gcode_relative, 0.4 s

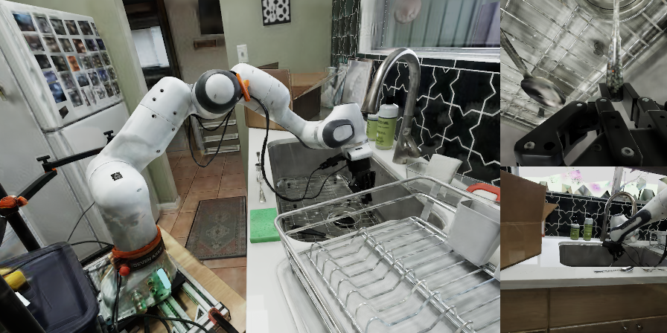R 658 -358 151, -4 -30 -95, 99 -13 0, 20. Camera -113 -626 683, 60 67 -44, 70 -70 -11

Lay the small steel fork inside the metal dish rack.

G91 G1 X-21.7 Y8.2 Z24.4 A0.0 B0.0 C0.0 S0.0
